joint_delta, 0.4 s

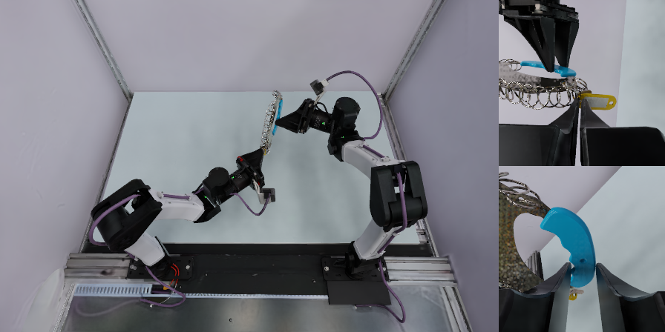R joints 10 97 61 36 -56 39, 399 -74 256, 40 92 -1, 71 -32 -62, 27. L joints -50 89 30 60 3 82, 303 -13 213, 60 -80 4, -9 -11 -99, 2. Camera -192 11 952, 52 2 -85, 1 -100 -1

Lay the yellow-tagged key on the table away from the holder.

R498494500490502499473 L495502497502487498498
